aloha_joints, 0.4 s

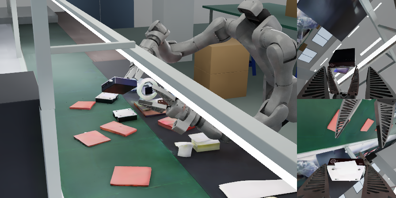R joints 4 -26 -39 -105 -59 38 59, 650 113 340, 63 60 -49, -33 78 53, 112. L joints 64 -7 -9 -102 -126 39 -10, 589 163 295, 85 -21 49, -23 69 68, 119. Camera 1116 1653 832, -32 -89 -33, -94 34 0
[1.112, -0.122, -0.165, -1.772, -2.199, 0.682, -0.174, 0.99, 0.077, -0.458, -0.679, -1.835, -1.030, 0.670, 1.035, 0.93]

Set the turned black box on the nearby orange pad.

[0.992, -0.117, -0.109, -1.661, -2.274, 0.666, -0.205, 0.99, 0.087, -0.378, -0.672, -1.859, -0.997, 0.529, 1.180, 0.60]
